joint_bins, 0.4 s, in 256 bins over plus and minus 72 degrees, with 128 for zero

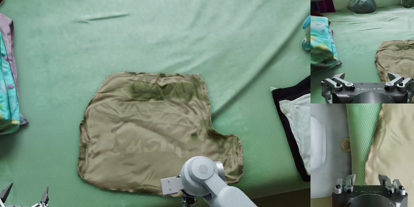R joints -69 73 1 101 -71 -31 -80, 230 -101 36, -1 7 -100, 100 -1 -1, 56. L joints 118 -47 -41 -115 -36 0 2, 303 331 206, 80 -20 -56, -24 -97 -1, 101. Camera 124 6 1188, 35 -6 -94, -16 -99 0

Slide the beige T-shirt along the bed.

128 129 128 126 128 129 130 138 128 128 128 128 128 128 128 255
